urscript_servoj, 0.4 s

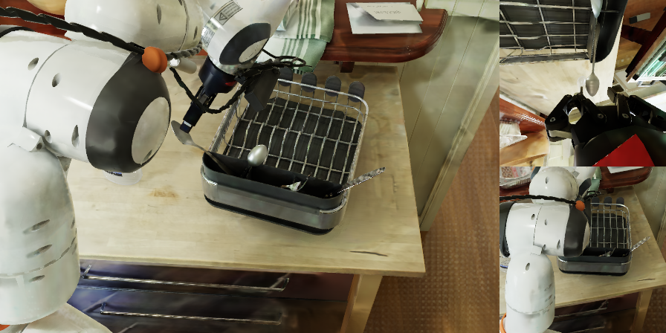R joints -7 14 5 -112 24 110 -108, 533 77 232, -24 40 -88, -97 -13 21, 61. Camera -130 -340 1050, 57 25 -78, 40 -92 0
servoj([-0.1156, 0.2471, 0.0887, -1.9586, 0.4129, 1.9159, -1.8793])
rq_move(81)

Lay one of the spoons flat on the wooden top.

servoj([-0.1000, 0.2745, 0.0981, -1.9950, 0.4179, 1.9821, -1.8692])
rq_move(82)
